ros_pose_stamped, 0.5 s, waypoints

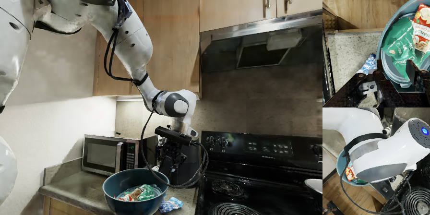R 492 -115 204, -8 25 -96, 0 97 25, 41. Camera -36 -300 428, 93 37 7, 37 -93 3
pose: {position: {x: 0.4916, y: -0.1154, z: 0.2039}, orientation: {x: 0.007, y: -0.991, z: -0.127, w: 0.040}}
gripper: {position: 0.0407}

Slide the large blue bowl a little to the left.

pose: {position: {x: 0.5063, y: -0.1278, z: 0.1706}, orientation: {x: 0.002, y: -0.991, z: -0.136, w: 0.014}}
gripper: {position: 0.0402}
